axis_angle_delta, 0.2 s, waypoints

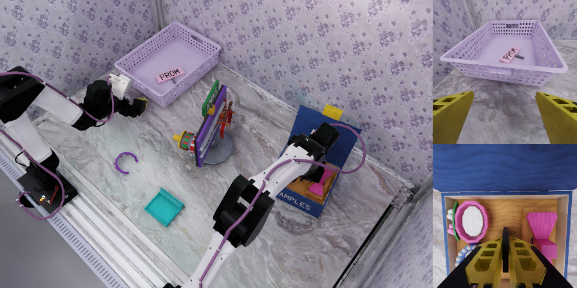R 526 -298 86, 36 7 -93, 20 -98 0, 7. L 385 339 71, 88 20 -43, 20 -98 -4, 93. Camera -68 -481 1057, 42 38 -82, 67 -74 -1

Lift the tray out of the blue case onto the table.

right position: -0.1 -0.1 3.0; rotation: -0.59 -0.81 0.00 0.6; gripper: 0.0
left position: 0.0 0.0 0.0
